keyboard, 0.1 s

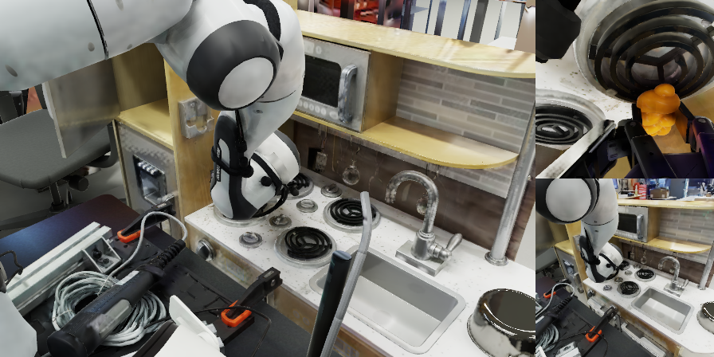R -67 613 992, -4 82 57, -100 0 -7, 36. Camera 650, 0 51 86, 100 0 0

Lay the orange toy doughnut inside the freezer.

> x36
